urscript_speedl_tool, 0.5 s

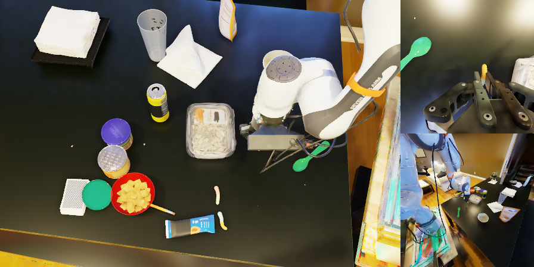R 179 928 449, 1 100 -1, -100 1 -1, 14. Camera 1011, 1 89 46, 100 -1 0

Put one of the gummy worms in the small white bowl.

speedl(in_tool([-0.112, -0.032, -0.018, 0.00, 0.00, 0.00]), a=5)
rq_move(255)
